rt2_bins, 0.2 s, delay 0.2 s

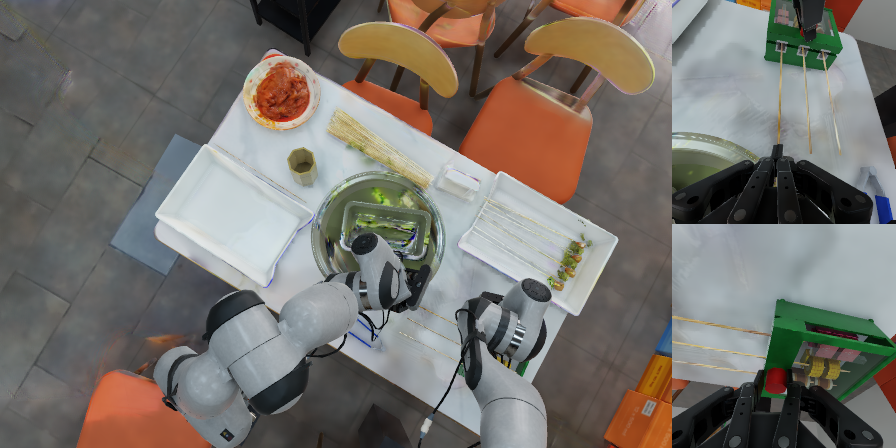R 415 -282 80, -48 -16 -86, 31 -95 0, 33. L 438 -55 44, -13 -59 -80, -97 -8 21, 2. Camera 352 144 1475, 12 8 -99, 52 -85 0

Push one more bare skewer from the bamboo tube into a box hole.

0 128 128 128 128 128 128 161 128 124 128 128 128 128 254
